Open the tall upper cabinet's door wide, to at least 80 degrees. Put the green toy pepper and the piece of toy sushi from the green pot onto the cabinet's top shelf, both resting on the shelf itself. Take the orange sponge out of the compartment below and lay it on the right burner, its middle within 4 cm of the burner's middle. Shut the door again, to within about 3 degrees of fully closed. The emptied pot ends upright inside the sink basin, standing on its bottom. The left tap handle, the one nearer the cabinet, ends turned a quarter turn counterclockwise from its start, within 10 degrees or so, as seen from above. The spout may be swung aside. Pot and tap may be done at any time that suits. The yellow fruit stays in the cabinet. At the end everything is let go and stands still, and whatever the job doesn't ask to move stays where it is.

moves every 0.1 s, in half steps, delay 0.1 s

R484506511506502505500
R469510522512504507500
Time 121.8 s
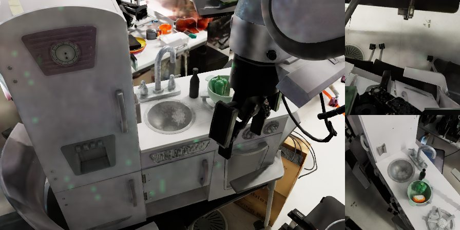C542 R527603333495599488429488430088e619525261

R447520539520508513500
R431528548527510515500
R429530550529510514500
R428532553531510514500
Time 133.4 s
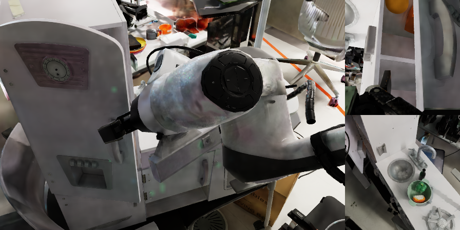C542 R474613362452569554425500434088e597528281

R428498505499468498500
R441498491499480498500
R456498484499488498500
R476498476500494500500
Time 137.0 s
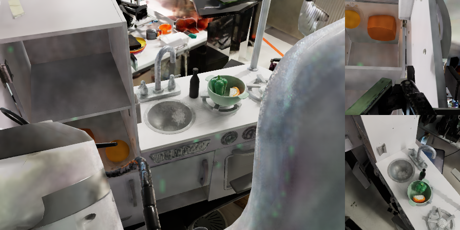C542 R433607317470570565409500459040e570539277

R491518490492506494500
R495516491492506494500
R495518489492506494500
R495514491493504496500
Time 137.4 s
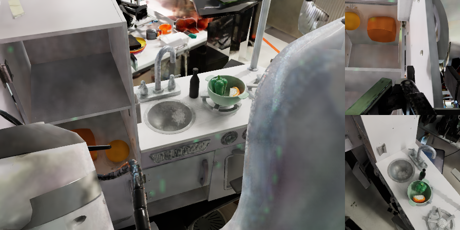C542 R432608316472571564408499460040e568540277

R494510493
R495506497
R498500501
hold
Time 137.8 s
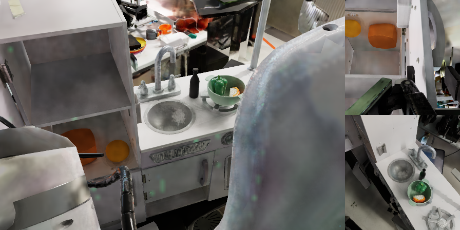C542 R431609315474573563408499462040e566542278

R502496501
R504498501
R504500501
R504500501
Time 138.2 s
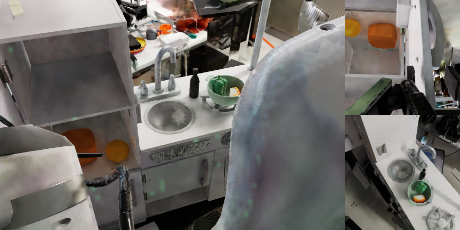C542 R431609315474573563408500461040e566542278

R504500501
R504500501
R504500501
R504500501
R504500501
R504500501
R504500501
R504500501
R504500501
R504498501
R504498501
R502496499
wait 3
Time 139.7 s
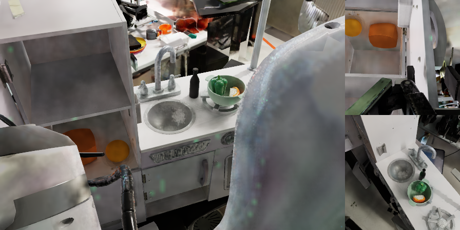C542 R431609316474573563408500461040e567541277

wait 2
R508496477500498500500
R517492453498496499500
R545490449497492497500
R572486454495492497500
R577486471497492497500
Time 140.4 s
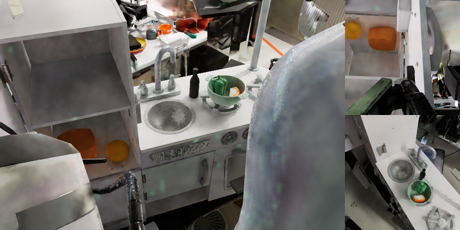C542 R434609310473574561409500460040e570539276

R585490500496490499500
R590496521496490499500
R596502536495490497500
R593504552495490497500
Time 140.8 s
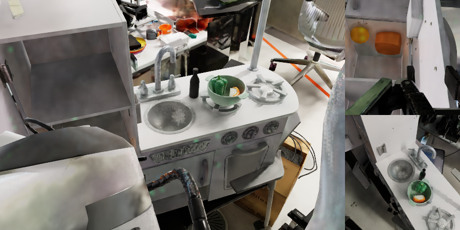C542 R445607310472576559410501456040e580533274

R585504560495488497500
R578504566496488499500
R554502549498490499500
R550502550498490499500
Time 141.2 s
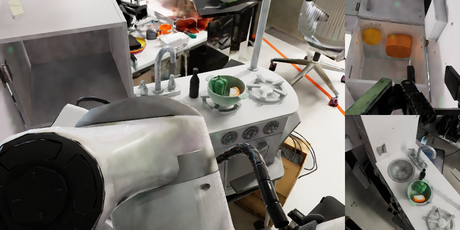C542 R457609319471578556412501453040e590529272

R546502551496490499500
R549502560496490499500
R538500551496492501500
R541500553498490501500
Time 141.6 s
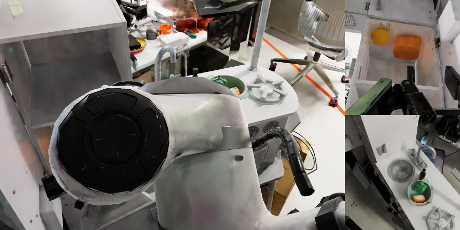C542 R465610328471579554413502450040e596527272

R543500554496490501500
R548500563496488499500
R538498551498490501500
R539498555498490501500
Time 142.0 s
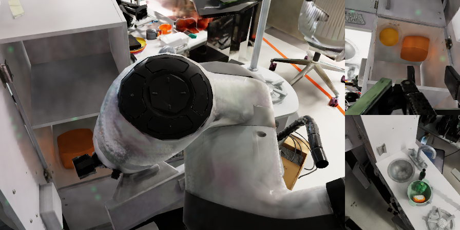C542 R473611337470581551415501447040e600527272

R539500555498490499500
R546500563496488499500
R534498552498490501500
R536498556498490501500
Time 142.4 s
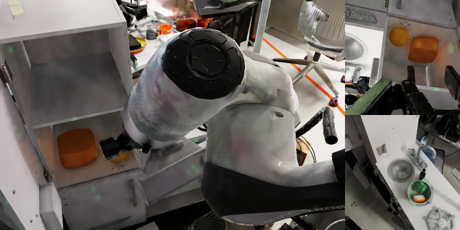C542 R480612346469582548417501444040e603526272

R538500558498490501500
R544500564498488499500
R532498553500490500500
R535498554500490500500
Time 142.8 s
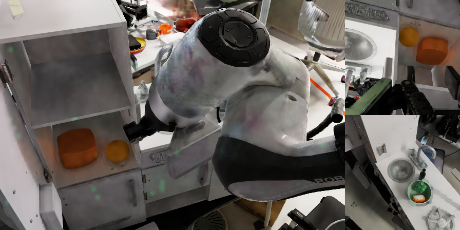C542 R487613355468583545419501442040e605526272

R536500558498490501500
R543502567498488499500
R531500555500490500500
R532502557502490499500
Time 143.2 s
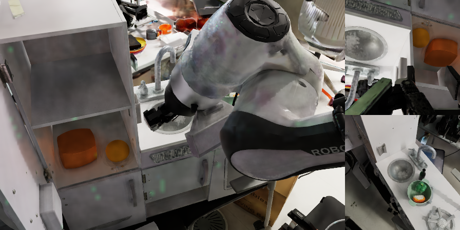C542 R495614364467584543421500439040e606526273

R532504559502488501500
R539508568501488502500
R530506558502490501500
R531508562503490503520
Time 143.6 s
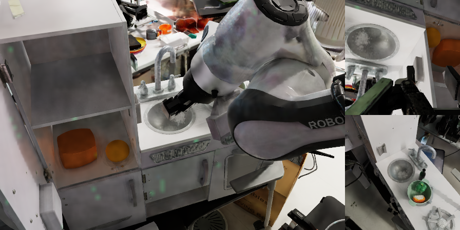C542 R502615373465584541423499436040e607526275

R530512564505490503520
R534516573506488505517
R523516562505490503507
R524518566507490502500
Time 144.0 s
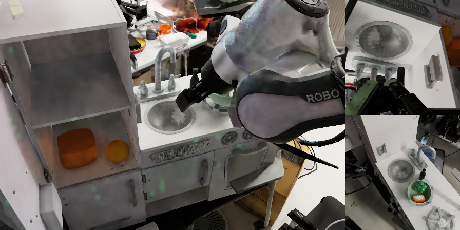C542 R510617381462583540425498434060e608526276

R525520570507490504500
R532522578509488503500
R522518568509490502500
R524518572509490502500
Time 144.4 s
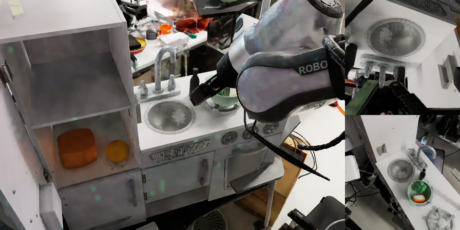C542 R517619390459582540428497431060e607526279

R522516575509490503500
R528516586510488505500
R517510576509490502500
R516510583509490502500
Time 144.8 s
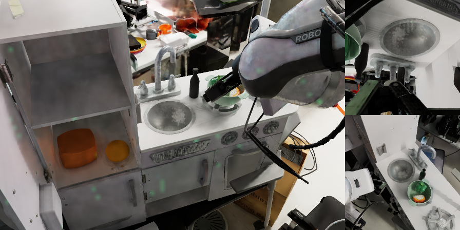C542 R525623397455580541430497429060e605527281

R515512585509490502500
R521516592509488503500
R511514578507488502500
R511514580505488503500
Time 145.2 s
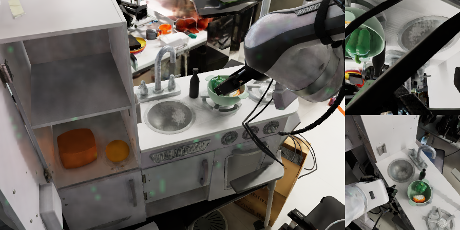C542 R533625407453577543431499427060e603528286

R512514582506486505500
R516514589506484507500
R508512577504486505500
R509512579506486505500
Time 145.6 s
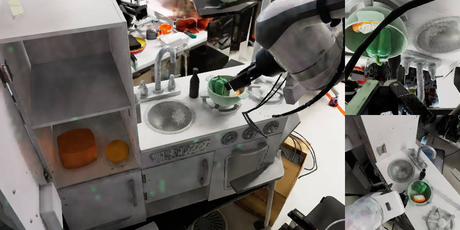C542 R540627416450575543434499425060e602530291

R504512576506488505500
R503512574506488505500
R502512570506488505500
R499510565504488505500
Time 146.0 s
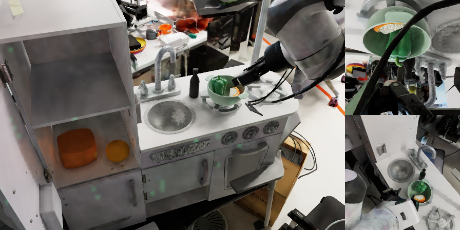C542 R545629423448574543436500423060e602532296

R488506552503490503500
R485504546503490503500
R481502541503490503500
R482502539503490503500
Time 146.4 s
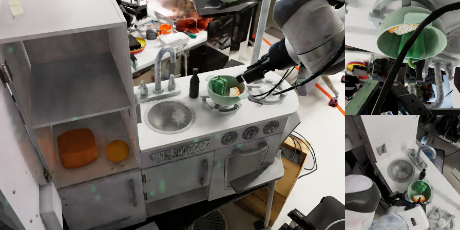C542 R549631428446573543437500422060e601533300

R485504540503492503500
R487504539503492503500
R486504538503492503500
R486504538503490503500
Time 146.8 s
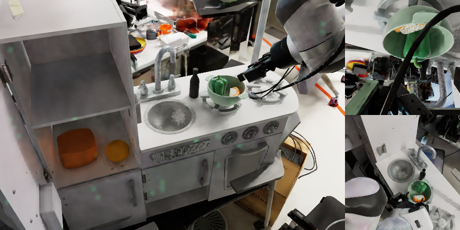C542 R550631431445572543438500422060e601534301

R483502532503492503500
R479502529502492501500
R476500524502492501500
R475500522502492501500
